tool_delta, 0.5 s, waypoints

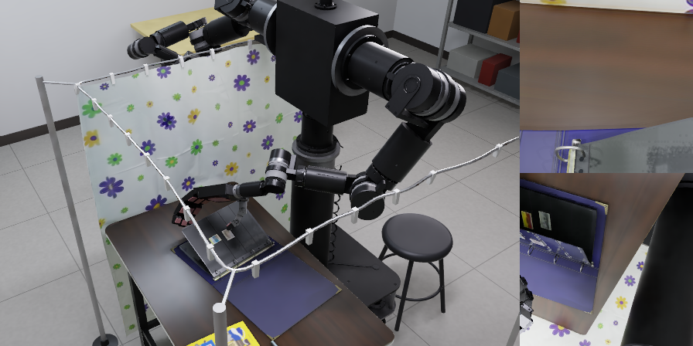R -249 1035 2069, 0 100 3, 97 1 -25, 117, tips -37 85 167, 68 210 227, 66 238 202, 64 257 169. L -147 1238 1468, 8 93 35, 96 -17 23, 117, tips -31 -93 163, 60 -218 211, 47 -244 186, 44 -261 153. Camera 1386, 0 56 83, 100 0 0

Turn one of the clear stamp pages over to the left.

Rt500500500i499500500m500500500r500500500 L497508474496496499499t500500500i500500500m501500500r500500500
